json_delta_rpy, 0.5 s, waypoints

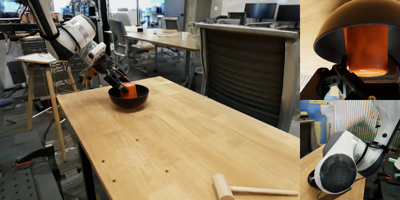R 549 309 77, 50 -54 -68, 69 72 -6, 63. Camera 184 -417 380, 50 77 -40, 84 -54 0

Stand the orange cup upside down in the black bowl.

{"arm": {"position": {"x": 2.9, "y": -0.8, "z": -8.6}, "rotation": {"roll": 0.6, "pitch": -1.1, "yaw": -1.0}, "grip": 0.27}}
